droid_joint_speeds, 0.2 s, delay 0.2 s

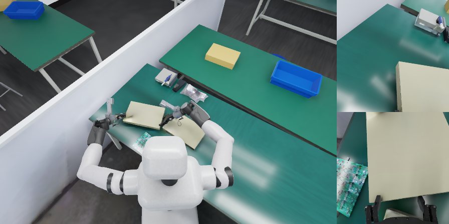R joints 55 25 -66 -65 39 42 44, 501 23 64, 6 66 -75, 88 -39 -28, 70. L joints -29 47 33 -70 -60 35 -15, 590 317 56, 66 -37 -65, -25 -93 27, 0. Camera -154 14 1256, 53 -3 -85, -5 -100 0

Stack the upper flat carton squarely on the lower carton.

[0.00, 0.00, 0.00, -0.01, 0.00, 0.00, 0.00, 0.00, -0.01, 0.00, 0.00, 0.00, 0.00, 0.00, 0.00, 1.00]
